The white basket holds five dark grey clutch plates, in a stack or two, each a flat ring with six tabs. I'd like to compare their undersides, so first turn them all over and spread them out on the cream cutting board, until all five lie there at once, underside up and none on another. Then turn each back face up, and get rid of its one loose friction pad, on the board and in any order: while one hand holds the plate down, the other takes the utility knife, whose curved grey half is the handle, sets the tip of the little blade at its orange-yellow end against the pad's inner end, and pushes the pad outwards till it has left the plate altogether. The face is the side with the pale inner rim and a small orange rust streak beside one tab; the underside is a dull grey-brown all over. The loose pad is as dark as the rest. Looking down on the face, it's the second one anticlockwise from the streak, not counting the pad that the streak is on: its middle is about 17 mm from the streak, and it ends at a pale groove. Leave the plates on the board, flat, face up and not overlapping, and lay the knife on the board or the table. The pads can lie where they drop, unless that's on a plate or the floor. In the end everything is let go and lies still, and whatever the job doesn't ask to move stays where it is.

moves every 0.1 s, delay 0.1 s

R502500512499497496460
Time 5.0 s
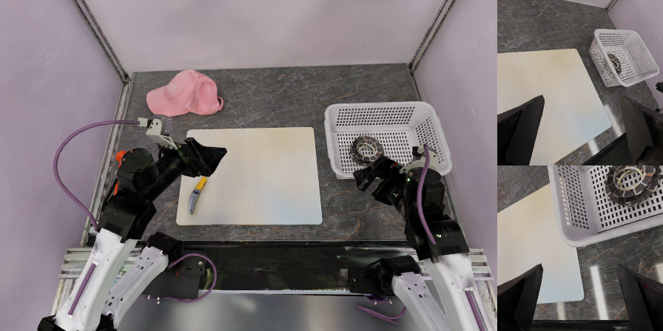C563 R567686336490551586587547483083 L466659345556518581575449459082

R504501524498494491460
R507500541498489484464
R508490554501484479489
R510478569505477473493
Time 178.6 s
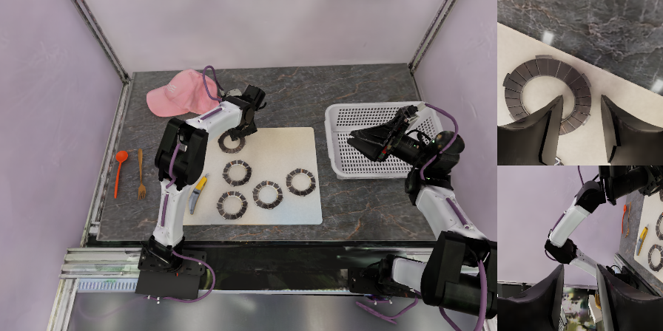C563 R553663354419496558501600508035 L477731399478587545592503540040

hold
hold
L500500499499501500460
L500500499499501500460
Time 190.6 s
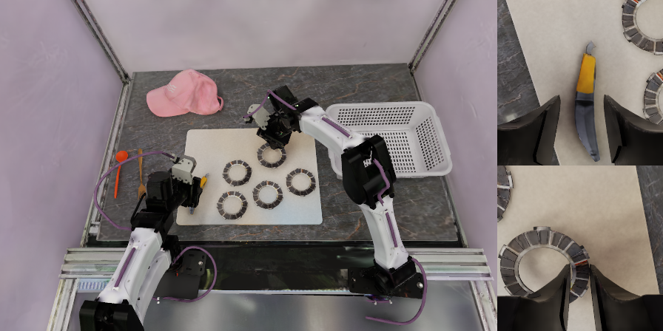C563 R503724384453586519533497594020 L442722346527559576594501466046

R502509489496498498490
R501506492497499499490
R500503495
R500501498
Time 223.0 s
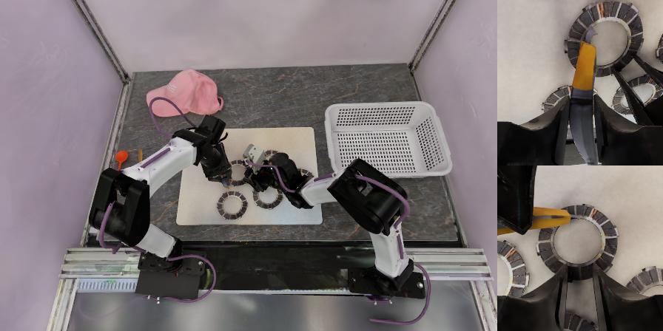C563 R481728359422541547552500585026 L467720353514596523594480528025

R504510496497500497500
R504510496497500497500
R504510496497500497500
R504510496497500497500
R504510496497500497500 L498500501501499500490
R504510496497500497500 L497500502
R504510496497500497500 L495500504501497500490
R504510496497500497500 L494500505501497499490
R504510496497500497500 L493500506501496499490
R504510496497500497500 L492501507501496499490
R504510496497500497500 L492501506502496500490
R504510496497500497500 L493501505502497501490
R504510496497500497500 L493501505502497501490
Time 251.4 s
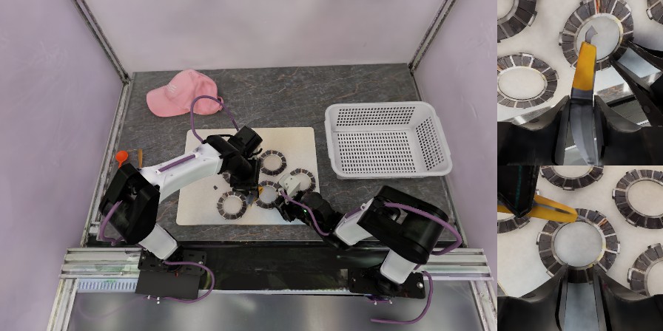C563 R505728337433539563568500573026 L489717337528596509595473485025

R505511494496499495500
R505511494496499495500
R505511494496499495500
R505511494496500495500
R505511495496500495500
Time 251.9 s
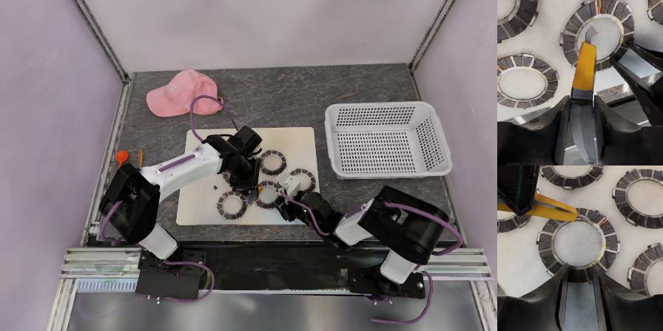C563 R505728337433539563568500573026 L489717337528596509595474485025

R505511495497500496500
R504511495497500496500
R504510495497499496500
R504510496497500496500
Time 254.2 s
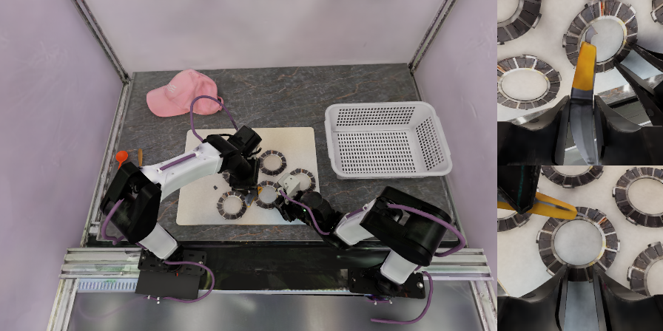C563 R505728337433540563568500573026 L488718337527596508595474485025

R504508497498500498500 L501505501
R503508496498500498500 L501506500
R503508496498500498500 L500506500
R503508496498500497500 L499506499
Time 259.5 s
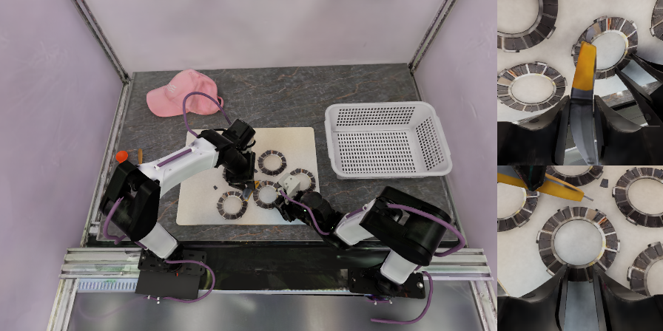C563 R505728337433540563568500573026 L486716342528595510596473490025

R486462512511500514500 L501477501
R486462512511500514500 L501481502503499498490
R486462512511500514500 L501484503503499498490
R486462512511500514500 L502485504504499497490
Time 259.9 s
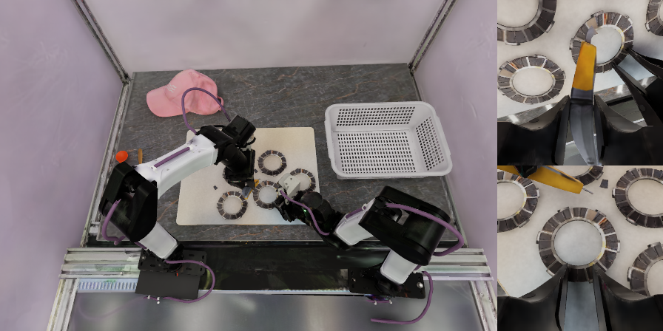C563 R505728337433539563568500573026 L486714341527596508596473491025

R486462512511500514500 L503484505504499497490
R486462512511500513500 L504484505504499497490
R486463512511500513500 L504486505504499497490
R487465512510500512500 L503491504503499498490
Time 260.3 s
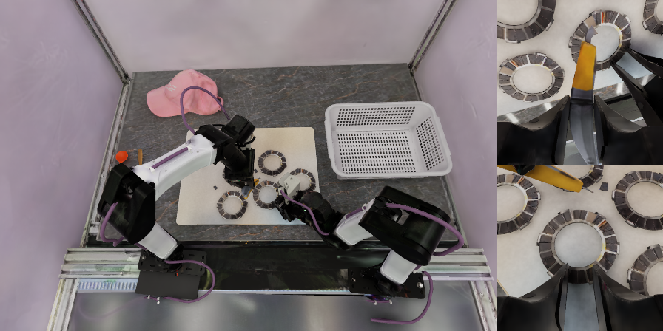C563 R505727337432538563568500573026 L486711342529595510596472490025

R488467511510500512500 L500497502
R490471509508501510500
R491475508507501509500
R494481506505500506500
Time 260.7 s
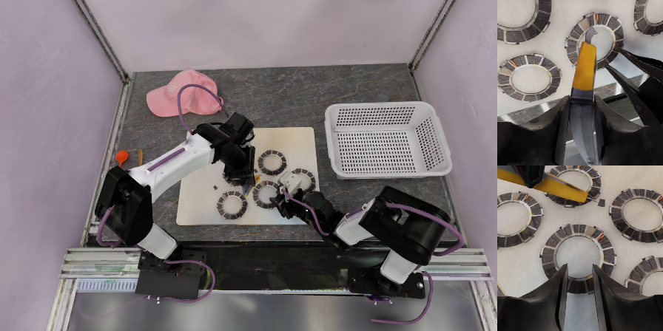C563 R503723339430530565568500573026 L487709342530595512595471490025

R495485504504500505500
R496490502502500503500
R498495502
hold
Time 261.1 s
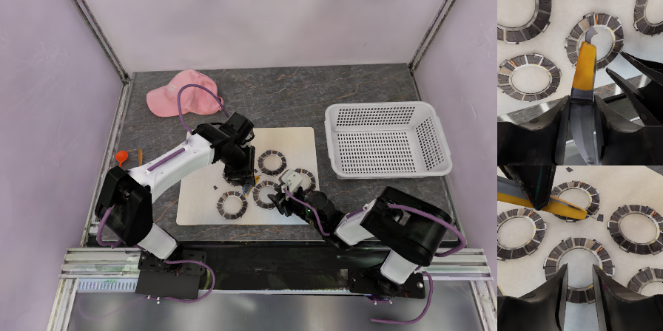C563 R502719340429525566568501573026 L487709342530595512595471490025

hold
hold
hold
R500502499
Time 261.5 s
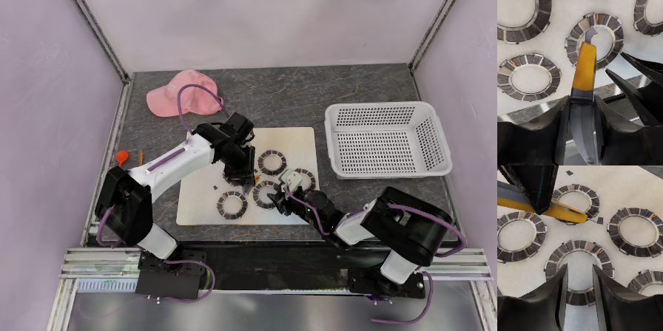C563 R501718340429524566568501573026 L487709342530595512595471490025

R500503499
R500503499
R500503499
R501503499
R501503499
R503502508499501498500 L503501507499501500490
R505501516499503498500 L506501515499502501490
R508501527498504497500 L509500523498503501490
R510502533498505496500 L508501527497505502490
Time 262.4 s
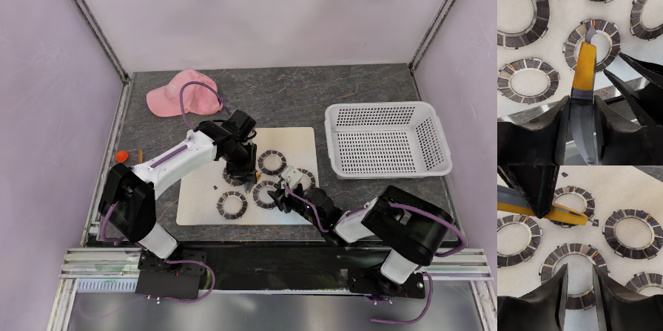C563 R502718344431525568570501571026 L489709345530595512595471490025

R511506536496505495500 L506502530496506502490
R511509538496505494500 L505502531495507502490
R510513535496504494500 L506504528496506501490
R509517532496503494500 L506505525496506500490
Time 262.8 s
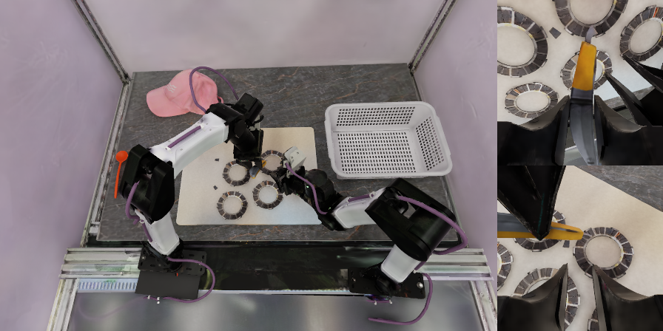C563 R505714357437524574577502564026 L492709357528595511596474487025

R506518524498502495500 L505507518497505499490
R502516520499501496500 L504508516498504498490
R500518512499499496500 L500510508497503499490
R499519507500499496500 L498510503497502499490
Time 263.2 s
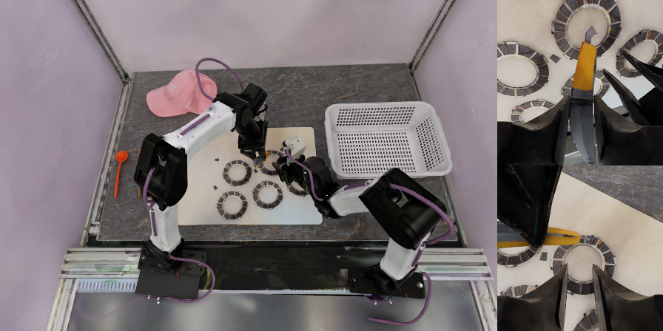C563 R507716366442527577580502560026 L495711365528596509595474485025

R500521502499498496500 L497510499497502499490
R501522500498498495500 L497509496497502499490
R500514501500498497500 L497508496497502499490
R500508501501498498500 L497508496497502499490
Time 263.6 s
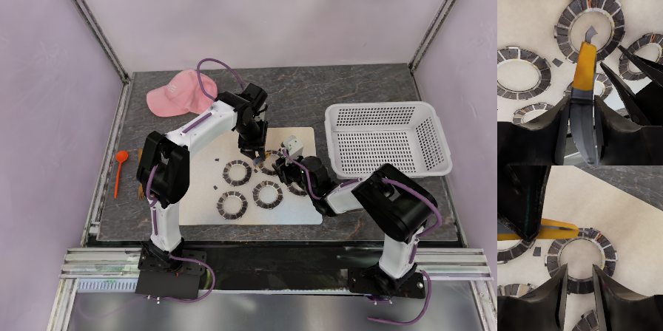C563 R507722367442531576580502560026 L495713366527596509596475485025

R500506501502498498500 L497508496497501499490
R500504502502498498500 L497508496497501499490
R500504502502498498500 L497508496497501499490
R500504501 L497508496497501499490
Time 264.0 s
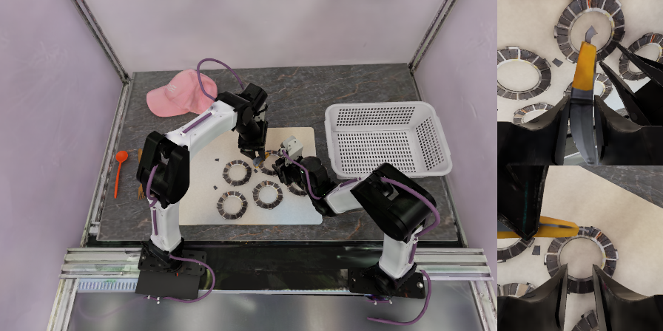C563 R507722367442532575580502560026 L495713366527596508595475484025

R500503501 L497507496497501499490
L498506496
L499503498
hold
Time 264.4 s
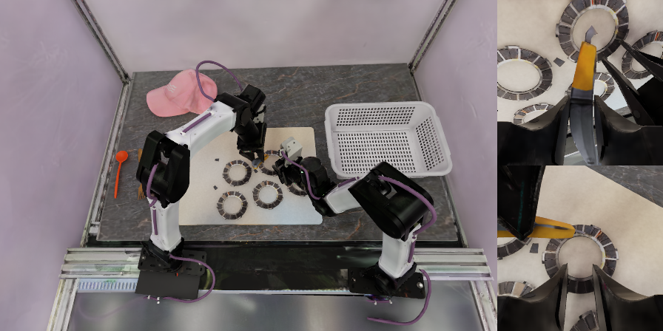C563 R507723367442532575579500561026 L494714365528596506595474485025

hold
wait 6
R500502500 L499501501
R501503500 L499502502499501500490
R501504500498501499500 L499503504
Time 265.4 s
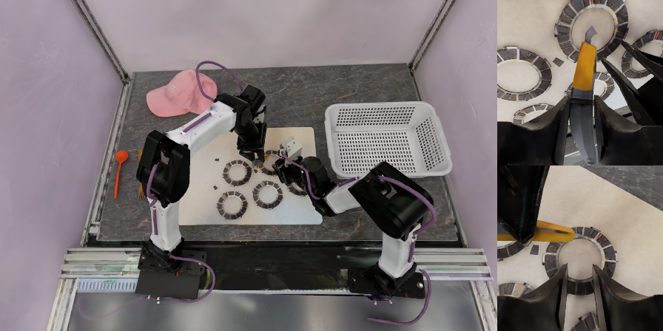C563 R507723367441531575579499562026 L494714365528596506595473484025

R501504499 L499504505
R502506498497500498500 L500502506
R503508497496500498500 L501499506
R504511496495500497500 L502498506
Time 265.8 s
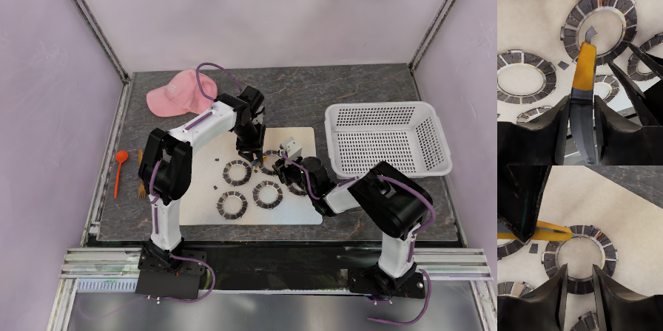C563 R507724367442532575579499562026 L493717365527596503595474484025

R504514495494500496500 L502498506
R504515493493500496500 L503498506
R504516493493500495500 L503499506
R505516492493500495500 L503498505
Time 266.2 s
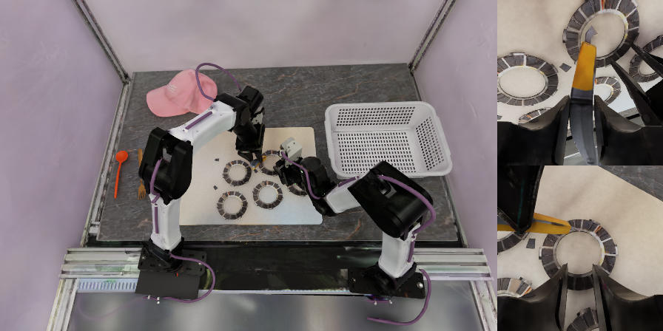C563 R508726367443535574579499562026 L492718366527596503595474484025

R505516492493500495500 L503497504
R505515492493500495500 L503496504
R505514492494500496500 L503496504
R504511494495500497500 L503496504
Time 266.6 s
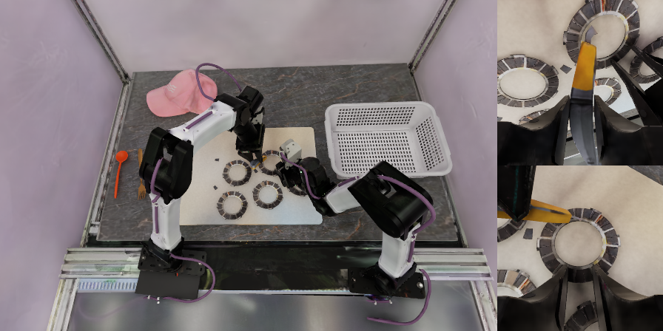C563 R508728366443539573579499562026 L492718366527596503595474484025

R504511494495500497500 L503496504
R504511494495500497500 L503496504
R504511494495500497500 L503496504
R504511494495500497500 L502496503
R504511494495500497500 L501498502
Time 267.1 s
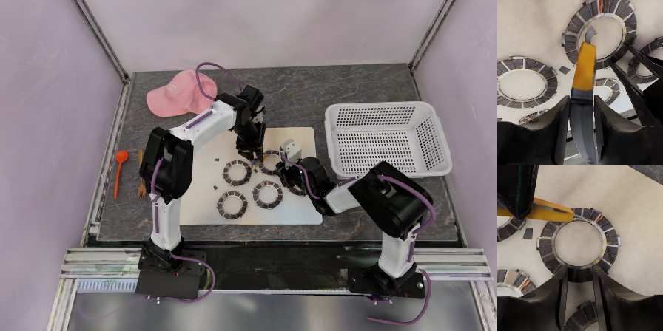C563 R508728366443539573579499562026 L493717367528596504595473484025

R504511494495500497500
R504510494495500497500
R504510494495500497500
R504510494496500497500
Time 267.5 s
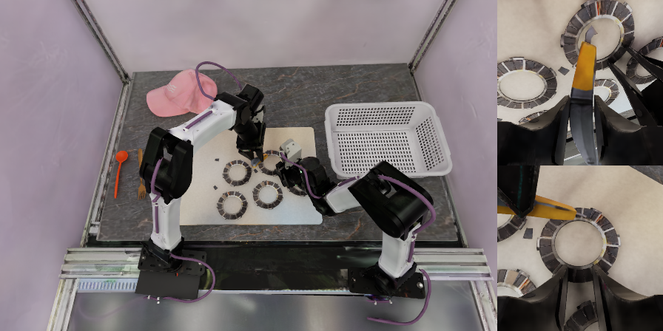C563 R508728366443540572579500562026 L493717367528596504595473484025

R504510494496500497500
R504510494497500497500
R504510494497500497500
R503509495497500498500
R503508495497501498500
R503508495497501498500
R503508495497500498500
R504508496497500498500
R504508496497501498500
R503508495497500498500
R503508495497500498500
R504508496498500498500
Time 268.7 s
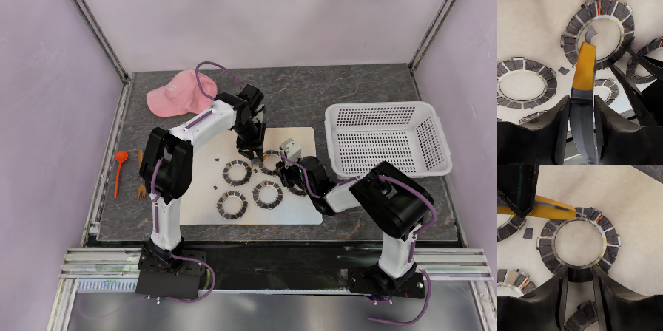C563 R508728366444540572579500562026 L493717367528596504595473484025

R503508496
R503508496
R503507496
R503507496
R503507496
R503507496
R503507496
R503507496 L500501500
R503507496 L500503501
R503507497 L500504501
R503507497 L500505501
R503507496 L500506500
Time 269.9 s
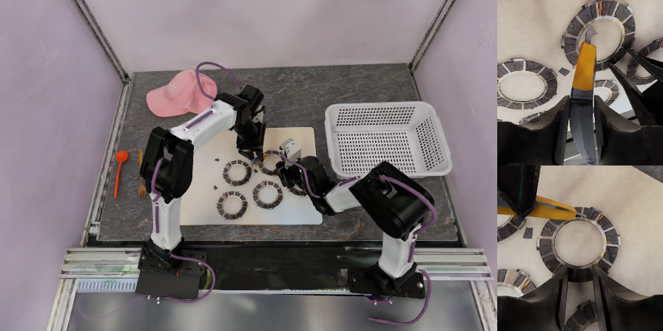C563 R509728365444540572579500562026 L493718367528596504595473484025

R503507496 L500506500
R503507496 L499506499
R503507496 L498507498
R503507496 L498506497
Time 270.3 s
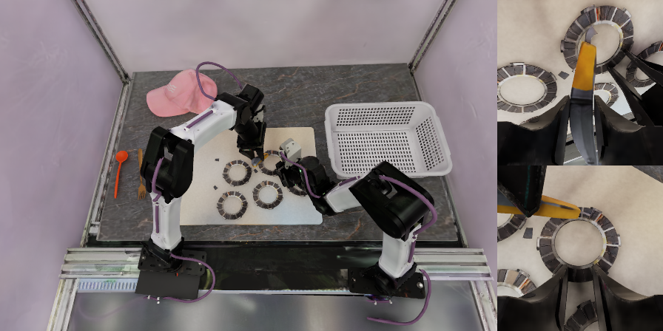C563 R509728365444540572579500562026 L493718368529596505595472483025

R503507496 L498506496
R503507496 L498506495
R504507497 L498506495
R504507497 L498506495
R504507496 L498505495
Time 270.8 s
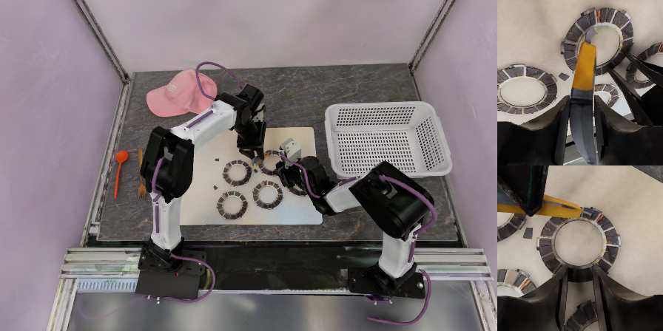C563 R509728365444540572579500562026 L493719368529596506595472483025

R503507496 L498504496
R502507496 L499502498
R503507496
R503507496
R503507496
R503507496
R503507496
R503507497
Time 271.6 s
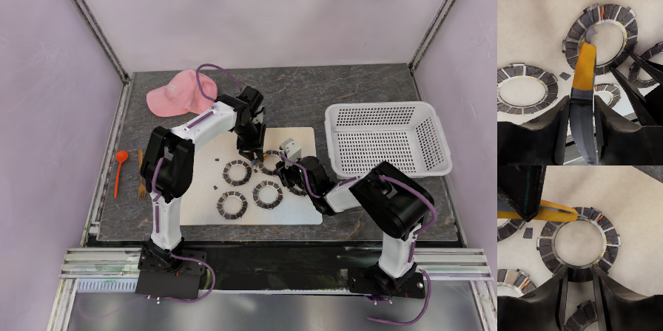C563 R509728365444540572579500562026 L493719368529596505595472484025

R503507496
R503507496 L500498501
R503507497 L500498501
R504507497 L500498501
R504507497 L500497502
R503507496 L500496502
R503507496 L500494502
R503507496 L500491502
R503507496 L500489502
R503507496 L500486501
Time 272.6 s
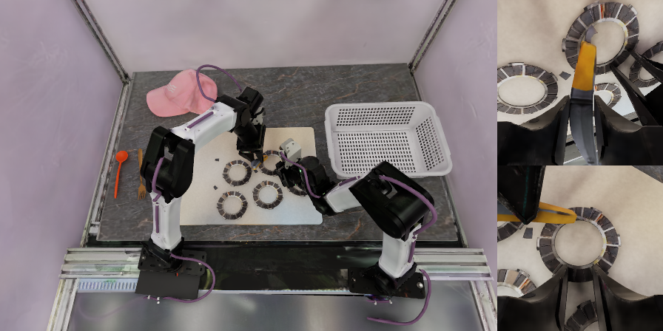C563 R509728365444540572579500562026 L493720367529596504595472484025

R503508496 L501484501500500500490
R503507496 L502485501499501500490
R503507496 L503486501
R503507496 L503490501
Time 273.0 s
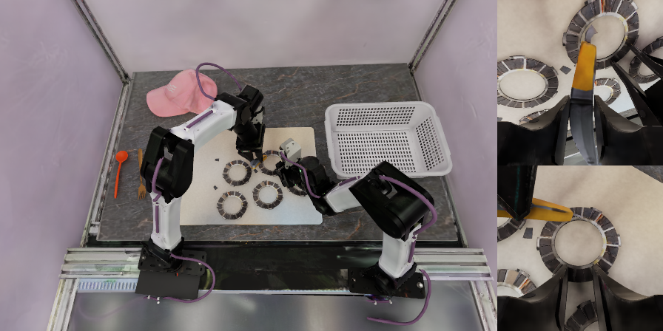C563 R509728365444540572579500562026 L493717367528596503595473484025

R503507496 L502495500499501500490
R503507496 L502497501
R503507496 L502498503
R504507497 L502498504
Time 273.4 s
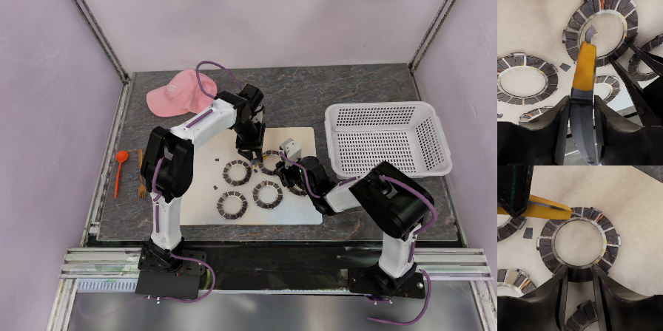C563 R509728365444540572579500562026 L492717366527596502595474484025

R504507497 L502497504
R503507496 L503496504
R503507496 L503495504
R503507496 L503495504
R504507497 L503495504
R503507496 L503495504
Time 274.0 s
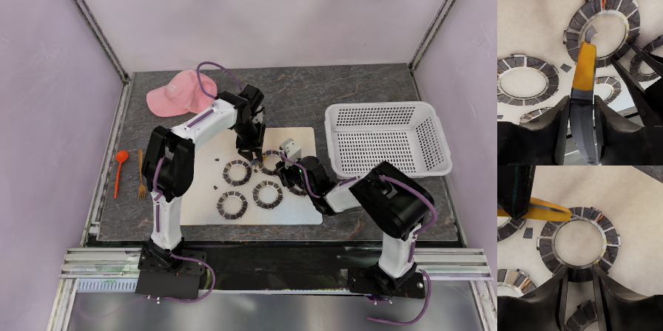C563 R509728365444540572579500562026 L492718366527596501595474484025

R503507496 L502496504
R503507496 L501497502
R503507496
R503507496
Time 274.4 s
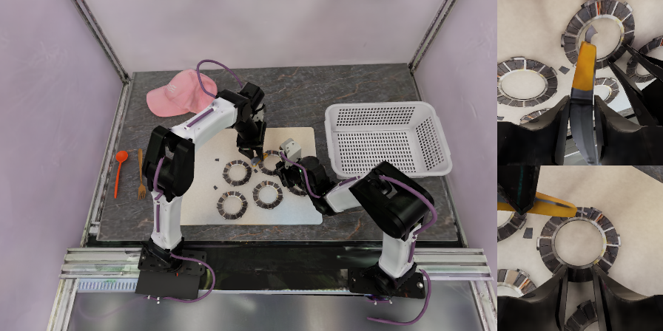C563 R509728365444540572579500562026 L493717368527596502595473483025

R503507496
R503507496
R503507496
R503507496
R503507496
R503507496
R503507496
R503507496 L501501500
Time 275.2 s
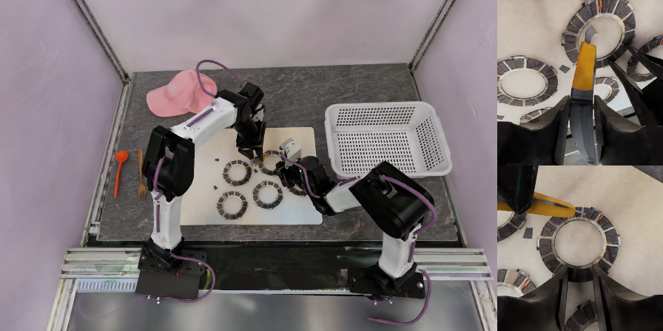C563 R509728365444540572579500562026 L493717367528596502595473483025

R503507496
R503507496 L500503500
R504507496 L500504500
R504507497 L500505500
R503507497 L500506500
R503507496 L500508500
R503507496 L500509500
R503507496 L500510500
R503507496 L500510499
R503507496 L499510498
R503507496 L499509497
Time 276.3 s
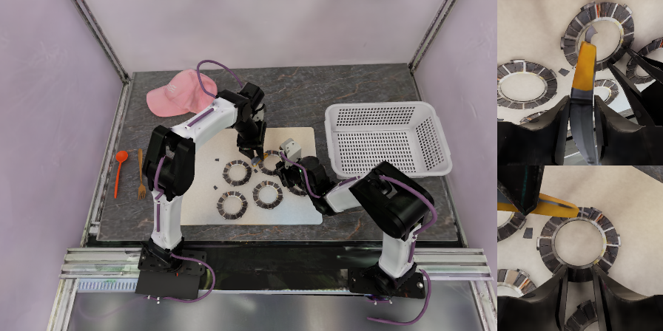C563 R509728365444540572579500562026 L493717368528596502595473483025

R503507496 L498508497
R503507496 L498508497
R503507496 L498508496
R503507496 L498507497
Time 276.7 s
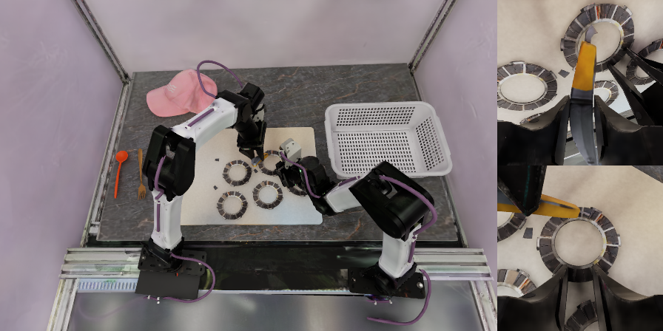C563 R509728365444540572579500562026 L493718368528596502595473483025

R503507496 L499505498
R504507497
R504507497
R503507496
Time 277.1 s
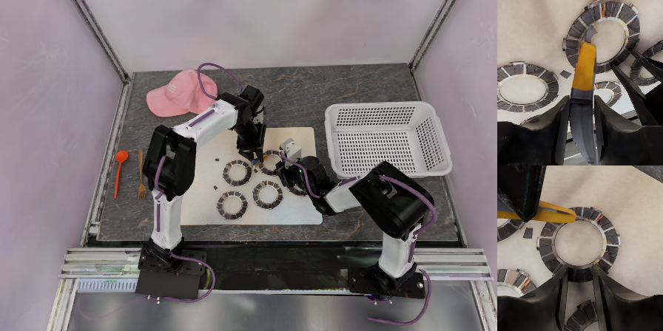C563 R509728365444540572579500562026 L493720367528596502595473483025

R503507496
R503507496
R503507497
R503508496498500498500 L499500501
R503508496498500498500 L499500502
R504509495497500498500 L498501504501499500490
R504509495497500498500 L497501507
R504509495497500498500 L496501509502498499490
R504510495497500497500 L495501511502497499490
R504510494497500497500 L495502513503497499490
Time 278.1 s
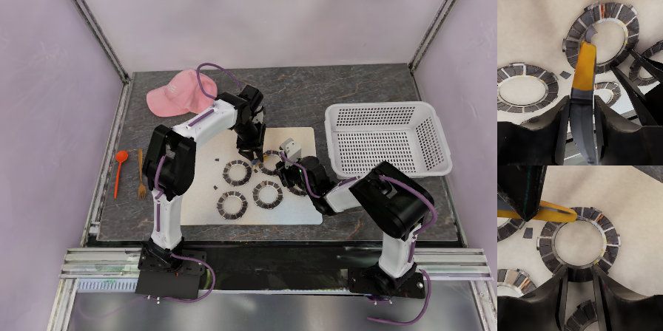C563 R509728365444540572579500562026 L493720368529596501595472484025

R504510495497500497500 L494502515504497500490
R505510495497500497500 L494502516505497501490
R505510495497500497500 L494502517505497501490
R505510495497500497500 L494502516506497501490
